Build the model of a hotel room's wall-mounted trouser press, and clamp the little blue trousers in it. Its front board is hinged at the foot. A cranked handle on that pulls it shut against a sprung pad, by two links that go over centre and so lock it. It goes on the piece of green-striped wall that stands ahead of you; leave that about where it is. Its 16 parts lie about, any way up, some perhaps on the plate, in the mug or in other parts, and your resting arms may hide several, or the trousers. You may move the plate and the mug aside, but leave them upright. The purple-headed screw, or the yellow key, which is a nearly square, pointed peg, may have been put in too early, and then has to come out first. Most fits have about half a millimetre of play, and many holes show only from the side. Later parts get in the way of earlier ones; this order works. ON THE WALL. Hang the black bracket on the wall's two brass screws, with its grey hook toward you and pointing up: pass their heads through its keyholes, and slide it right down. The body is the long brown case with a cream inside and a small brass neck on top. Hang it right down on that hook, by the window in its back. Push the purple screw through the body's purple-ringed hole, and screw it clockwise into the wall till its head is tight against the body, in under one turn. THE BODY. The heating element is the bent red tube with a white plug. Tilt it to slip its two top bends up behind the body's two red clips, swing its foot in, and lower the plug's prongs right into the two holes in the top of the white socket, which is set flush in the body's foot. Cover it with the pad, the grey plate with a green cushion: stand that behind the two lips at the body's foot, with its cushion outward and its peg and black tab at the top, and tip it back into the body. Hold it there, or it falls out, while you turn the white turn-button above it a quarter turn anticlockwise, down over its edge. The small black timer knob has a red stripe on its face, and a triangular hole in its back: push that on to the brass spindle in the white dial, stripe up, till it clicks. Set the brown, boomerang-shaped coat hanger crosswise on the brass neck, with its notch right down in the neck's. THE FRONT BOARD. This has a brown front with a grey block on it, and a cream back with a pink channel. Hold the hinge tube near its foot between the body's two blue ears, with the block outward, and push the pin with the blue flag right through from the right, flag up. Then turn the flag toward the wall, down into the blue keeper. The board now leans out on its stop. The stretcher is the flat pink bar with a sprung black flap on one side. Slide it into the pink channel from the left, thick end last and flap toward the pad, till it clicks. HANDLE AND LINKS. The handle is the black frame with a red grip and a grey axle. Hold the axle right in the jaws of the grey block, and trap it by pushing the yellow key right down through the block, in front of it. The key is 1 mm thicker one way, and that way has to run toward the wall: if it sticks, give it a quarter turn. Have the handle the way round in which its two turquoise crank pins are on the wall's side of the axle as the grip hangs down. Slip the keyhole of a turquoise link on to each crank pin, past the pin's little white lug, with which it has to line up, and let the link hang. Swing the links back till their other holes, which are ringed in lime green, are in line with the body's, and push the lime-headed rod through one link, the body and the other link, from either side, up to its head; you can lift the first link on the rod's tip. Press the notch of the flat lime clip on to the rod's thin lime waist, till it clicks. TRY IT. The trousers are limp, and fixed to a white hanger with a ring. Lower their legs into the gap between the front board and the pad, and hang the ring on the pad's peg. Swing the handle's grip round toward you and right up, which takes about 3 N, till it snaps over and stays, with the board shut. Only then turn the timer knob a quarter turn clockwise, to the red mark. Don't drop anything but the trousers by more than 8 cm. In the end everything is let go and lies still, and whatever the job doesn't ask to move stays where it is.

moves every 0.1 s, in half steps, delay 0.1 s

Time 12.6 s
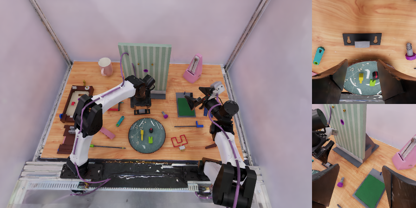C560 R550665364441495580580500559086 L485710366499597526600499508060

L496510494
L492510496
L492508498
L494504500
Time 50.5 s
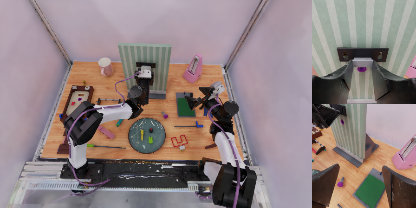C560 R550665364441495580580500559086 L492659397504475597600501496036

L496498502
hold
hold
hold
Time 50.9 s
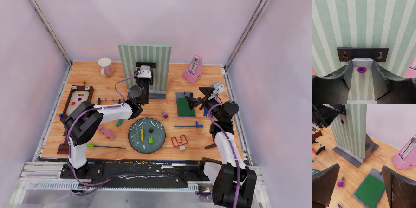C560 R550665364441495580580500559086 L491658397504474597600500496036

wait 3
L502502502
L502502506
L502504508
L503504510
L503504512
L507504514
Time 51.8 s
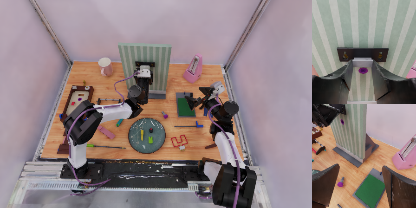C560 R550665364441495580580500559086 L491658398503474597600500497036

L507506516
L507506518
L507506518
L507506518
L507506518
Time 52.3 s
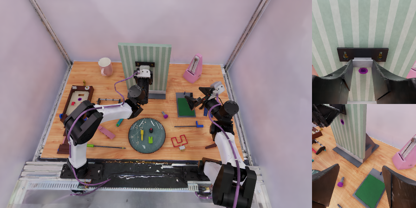C560 R550665364441495580580500559086 L491658398503474596600499497036

L507506518
L507506518
L507506518
L507506518
L507506518
L510504507
L516502499496504504490
L510510501494502504490
L504518506492500506490
L496518508492496506490
L492518508492494506490
L488510509494494504490
L484502509496492502490
L492492506498496500490
L498484502500498498490
L506486500500502498490
L512486499502504500490
L514490499500504500490
L516496499498504502490
L518500499498506502490
L520504499496506504490
L514504503496504502490
L510504505
L507502510496502502490
L503502512496500502490
L501502516496498502490
L501502516
L501502514
L501502514
L501502514
L501502514
L501502514
L501502514
L501502516
L505502510
L506500504
L508498502496500502490
L508498498
L510496493
L510496493
L508496494
L506496496
L506496496
L506496496
L506496496
L504494496
L502490496
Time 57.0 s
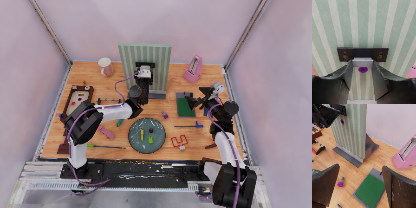C560 R550665364441495580580500559086 L491659398503476597600501497036

L500484496
L500480498
L500480496506500496490
L500480496506502496490
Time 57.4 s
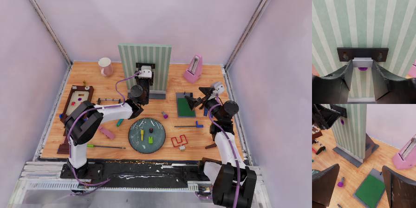C560 R550665364441495580580500559086 L491660398503478597600502497036

L498482496506502496490
L498484496506502496490
L498486498
L500490498
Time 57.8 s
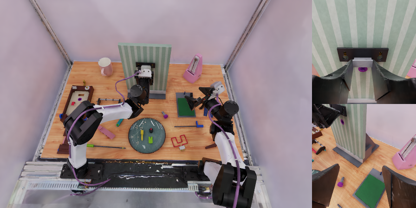C560 R550665364441495580580500559086 L491659398503476597600501497036

hold
hold
L502504500
L502506500
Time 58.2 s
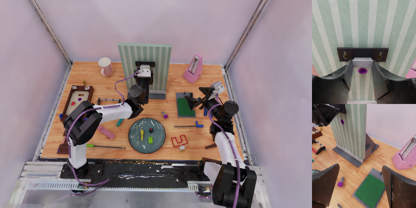C560 R550665364441495580580500559086 L491657397503474597600499497036

L500506502
L500508500
L498508500
L500508500
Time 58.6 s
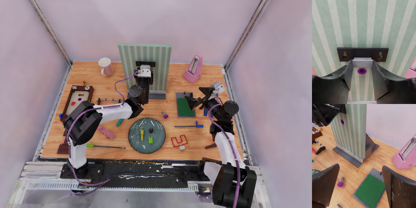C560 R550665364441495580580500559086 L491657397503474597600500496036

L498508500
L496506502
L494504502498498502490
L496504502
L498504500
L498504500
L498504500
L498504500
L498504500
L498504500
L498504500
L498504500
L498504500
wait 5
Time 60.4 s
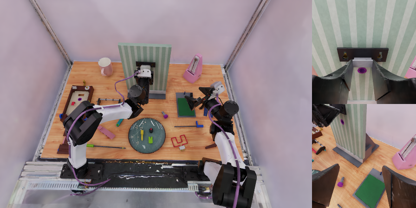C560 R550665364441495580580500559086 L491658397504475597600500496036

hold
L498498504
L498500508
L501500510
L501500512
L503498514
L503498518
L503498520
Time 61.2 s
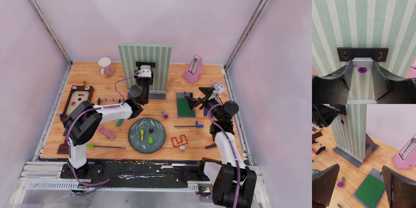C560 R550665364441495580580500559086 L491658397504476597600501497036

L503498522
L505498520
L505500520
L507504518
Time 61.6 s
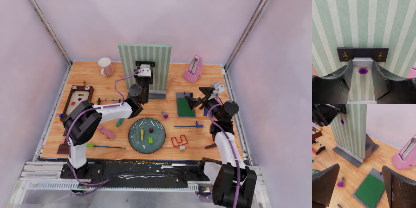C560 R550665364441495580580500559086 L491657398503475597600501497036

L507504518
L507502516
L507502516
L507502516
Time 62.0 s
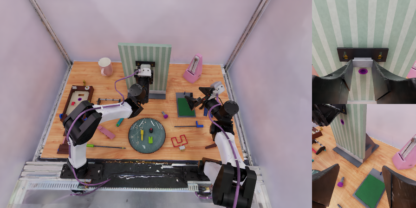C560 R550665364441495580580500559086 L491658398503476597600501497036

L505502514
L506500508
L506500502
L504502502
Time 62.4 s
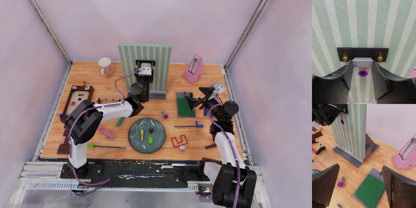C560 R550665364441495580580500559086 L491658400502476597600501498036

L502502502
L498502502
L498506502
L500512502
L500516502
L500520502
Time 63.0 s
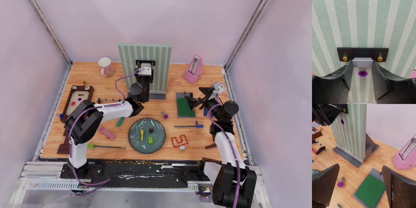C560 R550665364441495580580500559086 L491658400502475597600501498036

L500526500
L502530500
L502534498
L502540498
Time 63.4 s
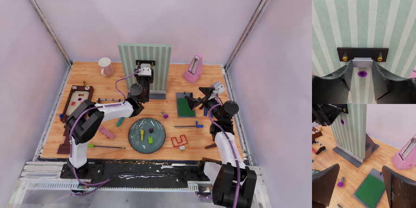C560 R550665364441495580580500559086 L491658400502474596600499498036

L502540498
L502540498494502504490
L502540498494502504490
L502540498492502506490
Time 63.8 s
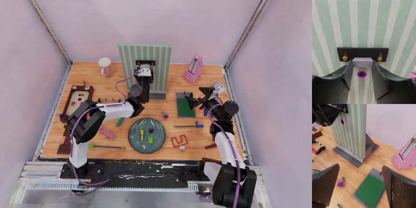C560 R550665364441495580580500559086 L491658400501472596600498498036

L502540498492502506490
L502540498492502506490
L502540498492502506490
L502540498492502506490
L502538500492502506490
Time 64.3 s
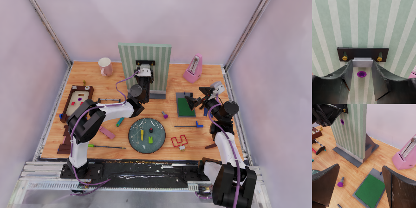C560 R550665364441495580580500559086 L491658400502472596600497498036

L500532500492502506490
L502530500492500506490
L502530500492500506490
L502530500492500506490
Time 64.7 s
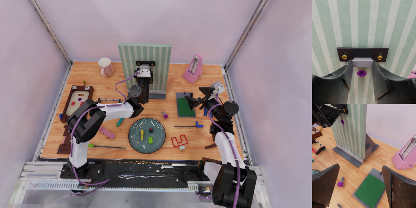C560 R550665364441495580580500559086 L491658400502471596600497497036

L502530500492500506490
L502530500490498507490
L502530500490498507490
L502530500490498507490
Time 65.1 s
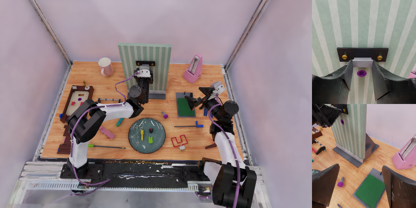C560 R550665364441495580580500559086 L491658400503471596600497496036

L498522504490498507490
L496512506490498507490
L494502508490498507490
L494492508490498507490
L494498508490498507490
L492504508490498507490
L492508508492496506490
L490512509492496506490
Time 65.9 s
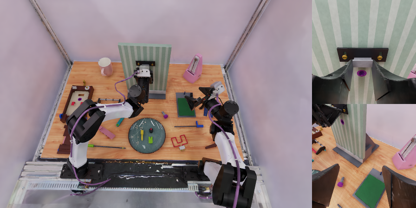C560 R550665364441495580580500559086 L491658400503472596600497496036

L490516509492496506490
L488520509492496506490
L494520506492498506490
L500520504492498506490
L504518506492498506490
L508518506492498506490
L502514506492498506490
L496510506492496506490
L496516506492498506490
L498520504492498506490
L498522504492498506490
L498528504492498506490
L500534502492498506490
L500538502492498506490
L500538502492498506490
L500536504492498508490
L500536504490498509490
L500538504490496509490
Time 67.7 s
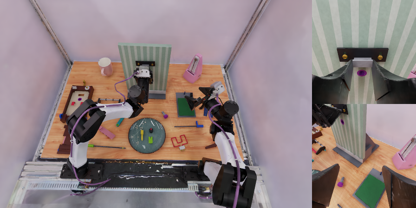C560 R550665364441495580580500559086 L491659400503471596600496496036

L500538504490496509490
L500536504490496509490
L500538504490496509490
L500536504490496509490
L498530506490496509490
L498522508490496509490
L498514508490496509490
L499508510490496509490
L499498510492496508490
L499492510492496508490
L503498510492498508490
L506504508492498508490
L506508506492498506490
L508512506492498506490
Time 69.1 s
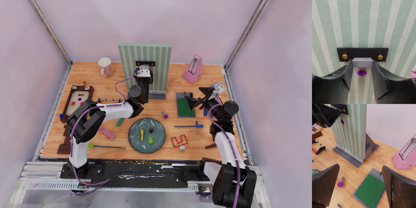C560 R550665364441495580580500559086 L491659400503472596600497496036

L508518506492498506490
L510522507492498506490
L504522508494498506490
L497520510494498506490
L493522510492498506490
L489524511492498506490
L494520506492498506490
L498516504492498508490
L500512504492498508490
L502510502492498508490
L502516502492498506490
L502520502492498506490
L502524502492498506490
L502530502492498506490
L502538502492498506490
L502542502492498508490
L502542502492498508490
L502540502490498509490
L502540502490498509490
L502540502491498511490
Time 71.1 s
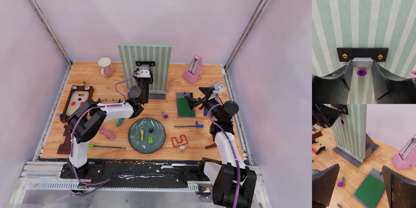C560 R550665364441495580580500559086 L491659400503471596600496496036

L502540502491498511490
L502540502491498511490
L502540502491498511490
L502540502491498511490
L500532504491498511490
L496522508489498511490
L497514510489498511490
L497506510490498509490
L497496512490498509490
L497488512490498509490
L501494512490498509490
L505498510492498506490
L504496508496500504490
L506500508496498504490
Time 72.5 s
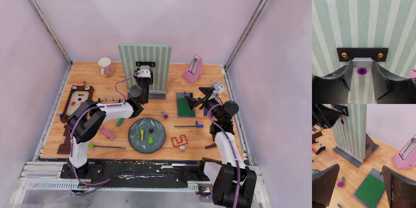C560 R550665364441495580580500559086 L491660400503473596600498496036

L506506508496498504490
L508510508496498504490
L508514508496498504490
L510520507494498506490
L503518510494498506490
L495516512494498506490
L491516511494500506490
L485516511494500506490
L490508509496500506490
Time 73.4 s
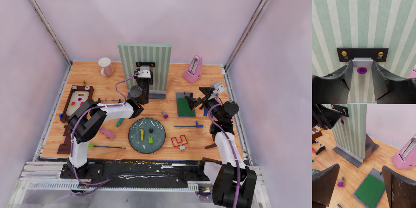C560 R550665364441495580580500559086 L491661400503473596600498496036

L496502504494498506490
L498498504494498506490
L500494502494498506490
L500498502494498506490
L500506502494498506490
L500506502494498506490
L500512502494498506490
L500518502494498506490
L500518502494498506490
L500526502494498506490
L500532502494498506490
L500532502494498506490
L500532502494498506490
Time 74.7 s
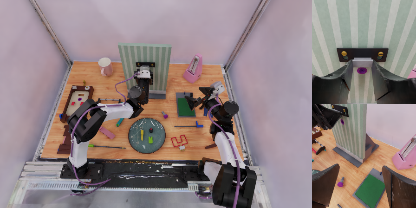C560 R550665364441495580580500559086 L491661400503472596600498496036

L500532502492498506490
L500532502492498506490
L500532502492498506490
L500532502492498506490
L500532502492498506490
L500532502492498506490
L500532502492498506490
L500522502494498504490
L498512502496498504490
L498512502
L498514502
L498506502498500502514
L498498502500500500513
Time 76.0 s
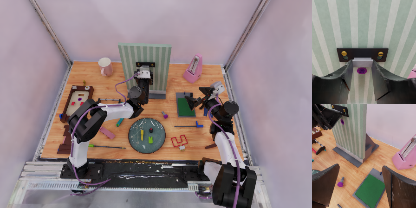C560 R550665364441495580580500559086 L491661400503472596600498496036

L498498502500500500513
L498484502
L496466500508498494500
L496460498510498493500
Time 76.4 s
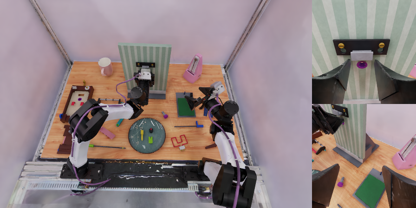C560 R550665364441495580580500559086 L491666400505476597600501495048

L496460498510498493500
L496462498508498494500
L496462498508498494500
L496464498508498494500
L496468498508498494500
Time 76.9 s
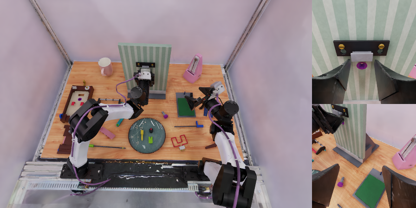C560 R550665364441495580580500559086 L492665400505475597600500495048

L496476498504498496500
L496484498
L496490498
L496492498
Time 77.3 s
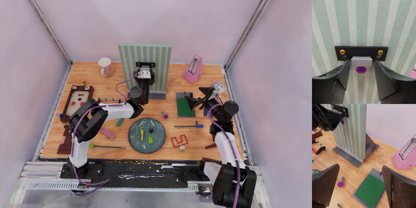C560 R550665364441495580580500559086 L492662400504472596600498495048

L496494498
L496494498
hold
hold
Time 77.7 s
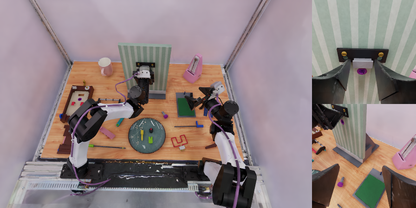C560 R550665364441495580580500559086 L491661400503472596600497496048

L500508500
L502510500
L502508500
L502508500
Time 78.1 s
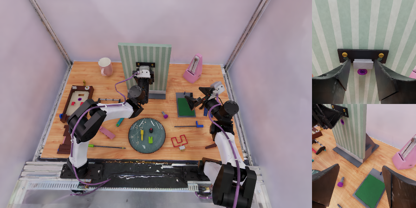C560 R550665364441495580580500559086 L491660400503472596600497496048

L502506500
L502506500
L502506500
L500506500
L501510482
L502516464
L501522448
L501516440
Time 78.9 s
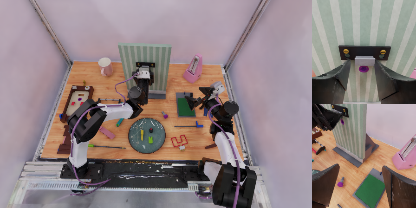C560 R550665364441495580580500559086 L490663399503474597600499497048

L492508428498502496500
L480508423494502494500
L452514427482500495500
L438518435474500493500
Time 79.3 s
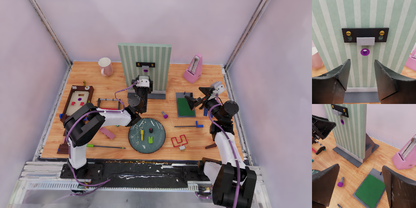C560 R550665364441495580580500559086 L488667389504478597600502496048

L445524453472500494500
L444538463462500496500
L442556471452502501500
L429574478442502505500
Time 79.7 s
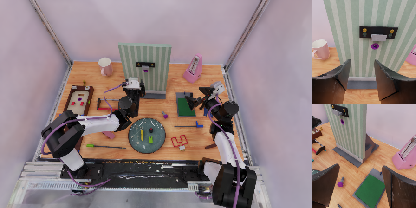C560 R550665364441495580580500559086 L479665381503488599600497496048

L417576481438502506500
L421580482436504506500
L427588482432506508500
L431584484430508506500
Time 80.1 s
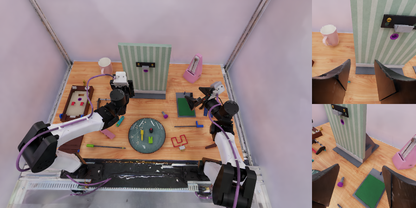C560 R550665364441495580580500559086 L465668379501511599600497499048

L433570486432508504500
L433560484434508502500
L433556482436508500500
L433554480436508500500
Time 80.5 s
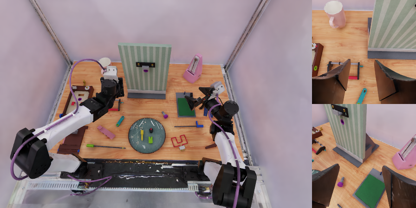C560 R550665364441495580580500559086 L452675379501539592600500499048

L433554480436508500500
L435554482434508500500
L437562486432508502500
L437572484430510502500
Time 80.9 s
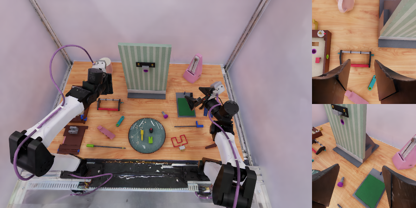C560 R550665364441495580580500559086 L439676379501560580600499500048

L435574480430510504500
L433570478432510502484
L431564480432510502484
L431566480434510500487
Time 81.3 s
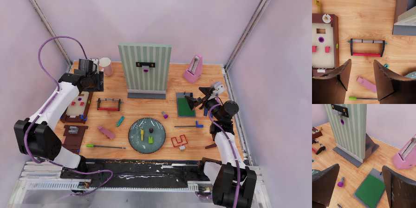C560 R550665364441495580580500559086 L427682380500580560600500501039

L431568478432510500500
L430574474432510500500
L430576472432510500500
L454562471448508499500
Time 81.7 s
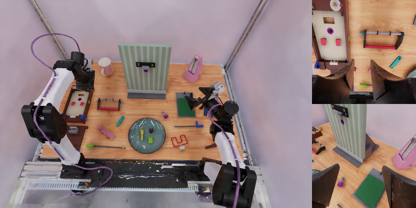C560 R550665364441495580580500559086 L414689381498593536600502500032

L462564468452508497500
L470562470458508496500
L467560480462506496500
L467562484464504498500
